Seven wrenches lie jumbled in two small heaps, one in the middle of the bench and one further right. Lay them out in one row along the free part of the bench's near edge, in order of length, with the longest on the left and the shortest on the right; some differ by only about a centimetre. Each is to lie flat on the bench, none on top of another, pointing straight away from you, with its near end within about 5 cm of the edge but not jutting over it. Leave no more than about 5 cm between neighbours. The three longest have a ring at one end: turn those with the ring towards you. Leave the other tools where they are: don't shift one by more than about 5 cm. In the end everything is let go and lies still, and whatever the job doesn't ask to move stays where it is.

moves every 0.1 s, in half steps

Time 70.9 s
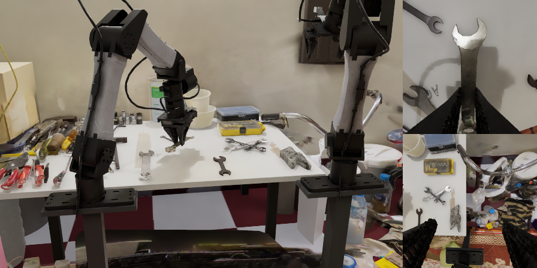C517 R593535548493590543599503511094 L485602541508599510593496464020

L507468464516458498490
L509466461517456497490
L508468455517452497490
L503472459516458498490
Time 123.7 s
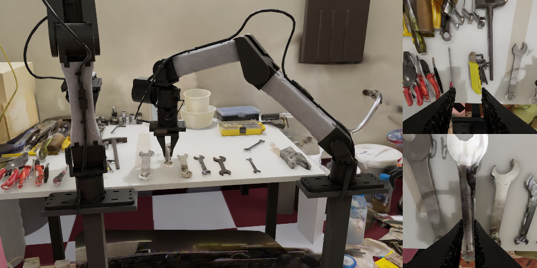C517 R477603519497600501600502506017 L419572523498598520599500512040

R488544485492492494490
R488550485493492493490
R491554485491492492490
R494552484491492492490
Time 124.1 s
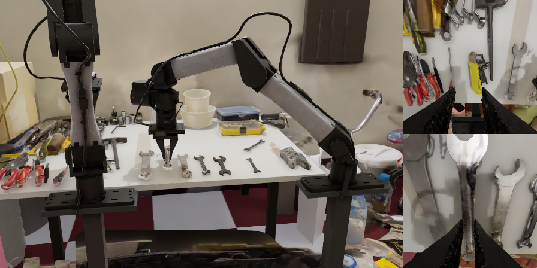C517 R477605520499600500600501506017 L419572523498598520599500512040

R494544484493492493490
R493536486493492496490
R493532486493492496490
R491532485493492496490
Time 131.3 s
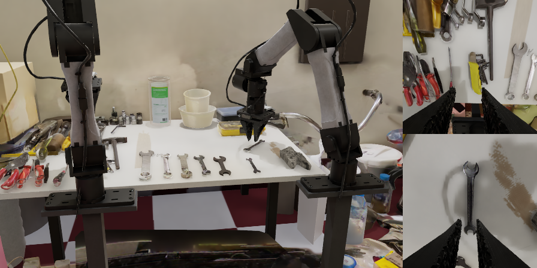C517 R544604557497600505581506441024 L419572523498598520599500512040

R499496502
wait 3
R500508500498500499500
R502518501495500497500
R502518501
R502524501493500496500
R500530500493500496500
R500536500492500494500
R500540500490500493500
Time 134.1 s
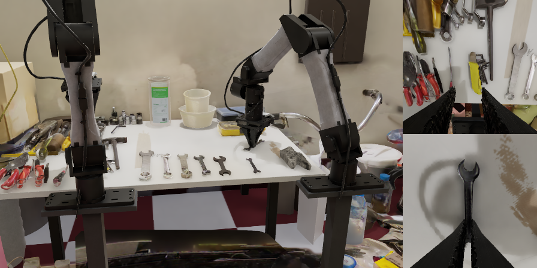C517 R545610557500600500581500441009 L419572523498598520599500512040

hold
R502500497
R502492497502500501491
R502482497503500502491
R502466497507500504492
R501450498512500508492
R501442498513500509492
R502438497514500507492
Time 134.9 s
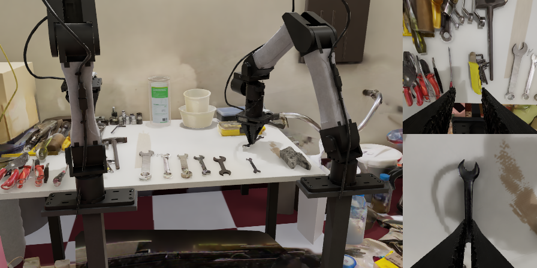C517 R544606558498600504581504441009 L419572523498598520599500512040

R506456492510500507492
R506474487
R508484484
R506484487
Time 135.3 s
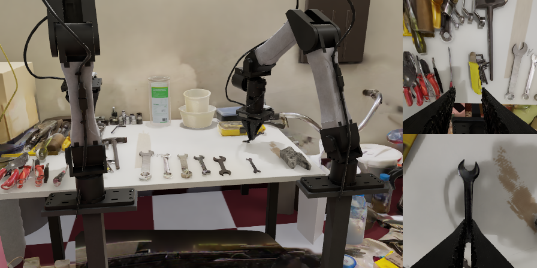C517 R544604558497600506580506441009 L419572523498598520599500512040

R505482489
R505482489
R504484493
R502488497
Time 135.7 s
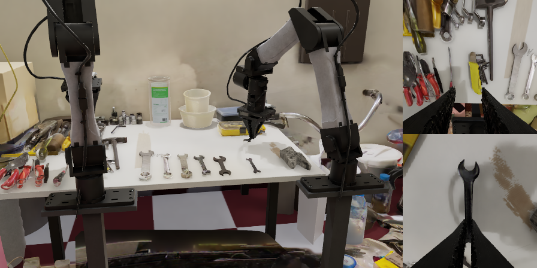C517 R544602557496600507580508441009 L419572523498598520599500512040

R501496498
hold
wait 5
R493490488502494501492
R491478477506488502492
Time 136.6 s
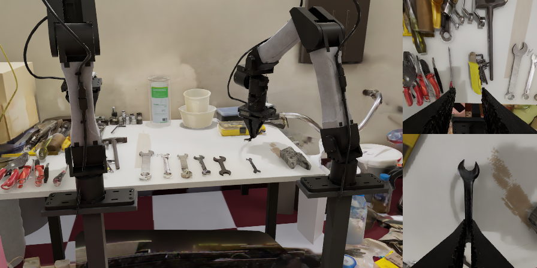C517 R545601557496600508580508441009 L419572523498598520599500512040

R481476456506476502492
R469476441506466502492
R458486426506456499492
R455494420504452498492
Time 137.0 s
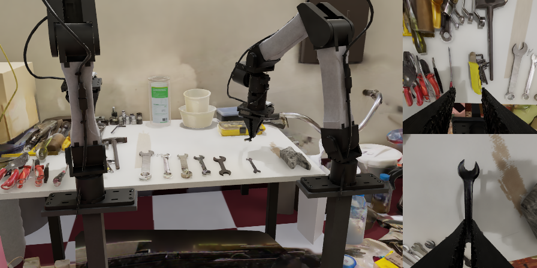C517 R542598547494599508588509454009 L419572523498598520599500512040

R466498439503462499492
R465498444503462499492
R464498438503458499492
R465498444503462499492
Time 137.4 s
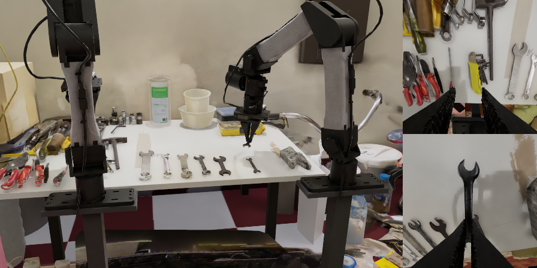C517 R538598536494600507596507472009 L419572523498598520599500512040

R463496437502460501492
R462496434502458501492
R468498440502464501492
R466506435500460500492
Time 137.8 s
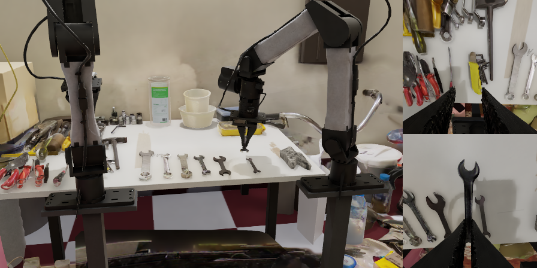C517 R534598526493600506599507491009 L419572523498598520599500512040

R467512437498462499492
R469514441497464501492
R475526462496476499492
R480534480496486499492
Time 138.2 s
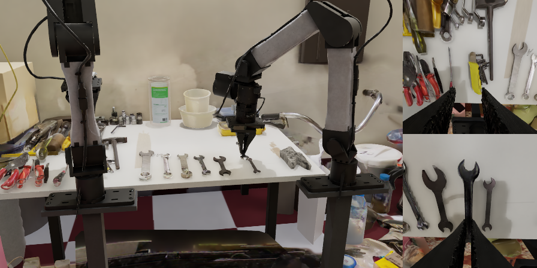C517 R531600518495600503600505505009 L419572523498598520599500512040

R481540490497490498492
R482544488495490497492
R484544487494490494492
R486538488495492497492
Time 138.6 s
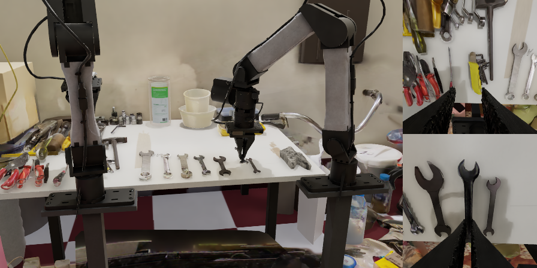C517 R531604517497600502600503507009 L419572523498598520599500512040

R485534490495494497492
R487534491495494497492
R487536491494494494492
R487536491493494493492
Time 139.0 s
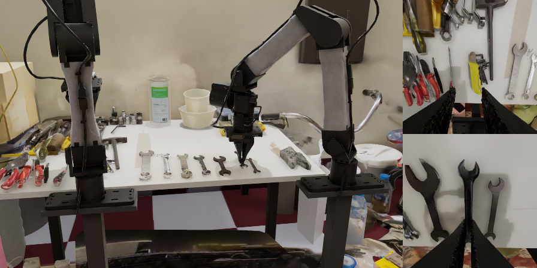C517 R531607517499600500600501507009 L419572523498598520599500512040

R487528491493494496492
R484518495497494498492
R481510497499494502492
R481510497
R481510497
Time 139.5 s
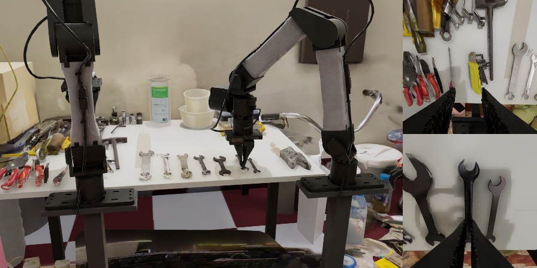C517 R532609517501600499600499507009 L419572523498598520599500512040

R481510497
R483508496
R486504500
R489502502
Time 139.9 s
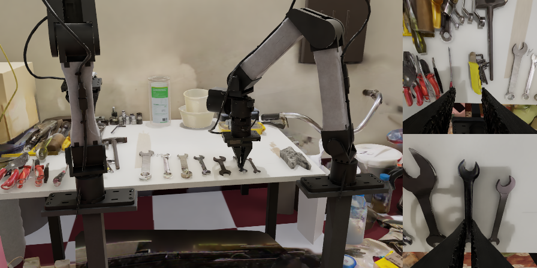C517 R530610516501600499600499510009 L419572523498598520599500512040

R494500501
hold
hold
hold
R500500500500500500519
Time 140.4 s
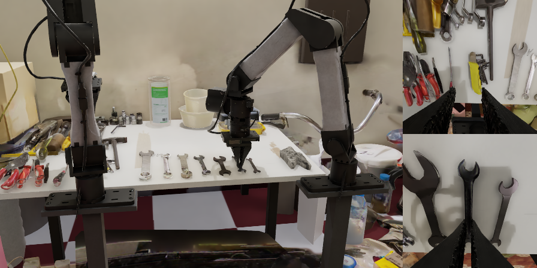C517 R529610517501600499600500510010 L419572523498598520599500512040

R500500500500500500519
R500500500500500500515
hold
R500482500
R500462500
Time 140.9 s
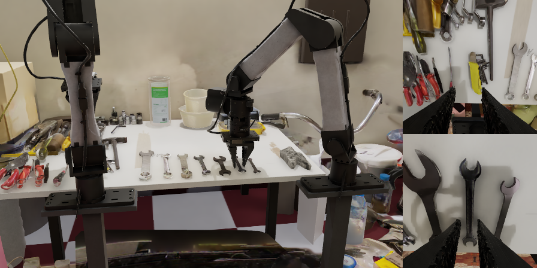C517 R529609517500600498600500510026 L419572523498598520599500512040

R500428500
R503400495501500498500
R499368490511500498500
R497352483518500498500
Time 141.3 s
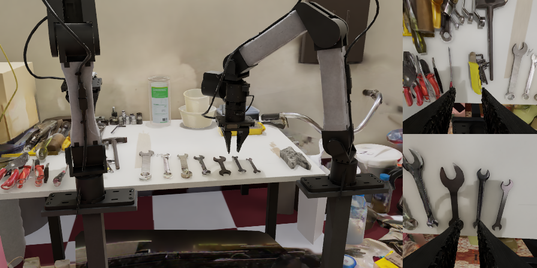C517 R523596517496600501599504512026 L419572523498598520599500512040

R493350481529502495500
R495354482538506494500
R499376487542510492500
R503392495543512493500
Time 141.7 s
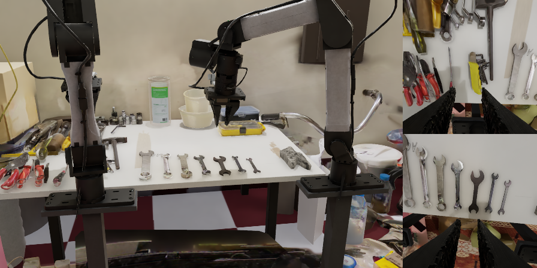C517 R515575513493598517598504518026 L419572523498598520599500512040

R513418506536514493500
R518434512533514493500
R525456517523514494500
R526474515516512494500
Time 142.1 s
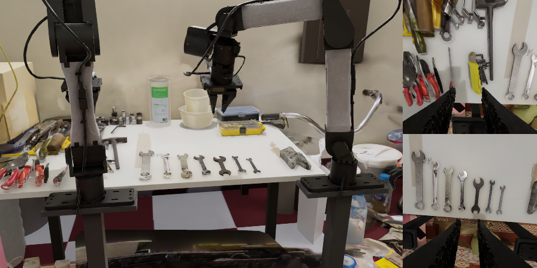C517 R513567512493596528599502517026 L419572523498598520599500512040

R526484515512512493500
R522484514511510495500
R520484513509508497500
R518486512509508497500
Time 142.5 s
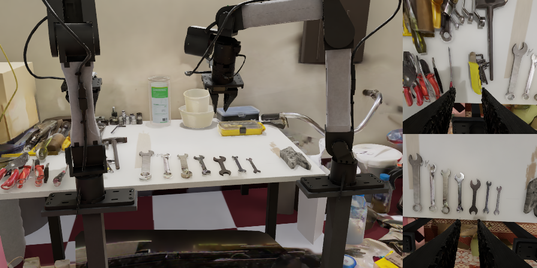C517 R515566513496595530599500514026 L419572523498598520599500512040

R515488510508506498500
R512490508506504499500
R507490504
R503492502
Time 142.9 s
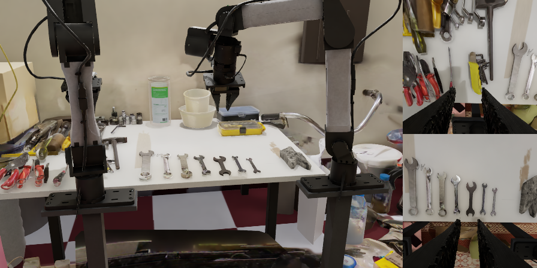C517 R516566514498594533599497512026 L419572523498598520599500512040

R500492500
R500494500
R500494500
hold
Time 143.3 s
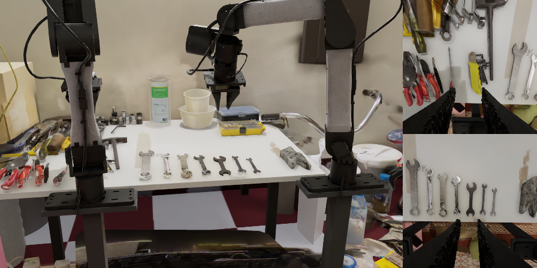C517 R516565514498594533599498512026 L419572523498598520599500512040

hold
hold
hold
hold
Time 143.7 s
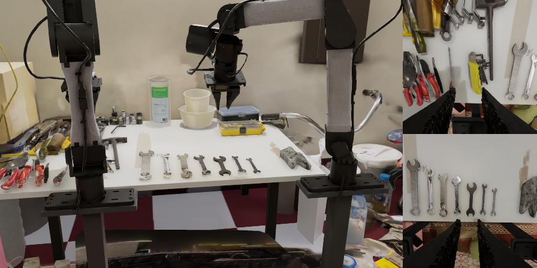C517 R516565514497594534599499512026 L419572523498598520599500512040

hold
hold
hold
hold
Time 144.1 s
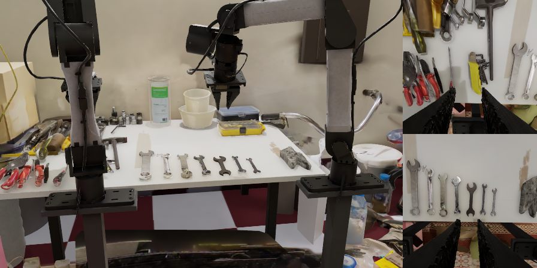C517 R516565514497594534599499512026 L419572523498598520599500512040

hold
hold
hold
hold
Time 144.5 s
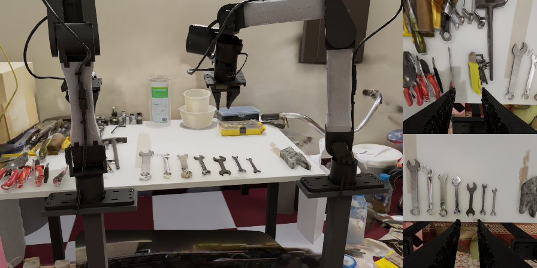C517 R516565514497594534599499512026 L419572523498598520599500512040

done
